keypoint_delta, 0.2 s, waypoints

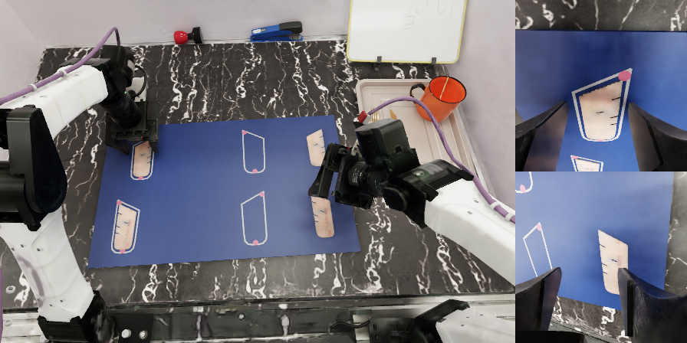R 138 626 263, -33 82 46, 91 41 -6, 61. L -286 685 408, -1 99 16, 100 0 8, 60. Camera 702, -1 90 44, 100 1 0

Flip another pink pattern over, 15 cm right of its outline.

R505500511463440515445485516 L500518496494500499507500500
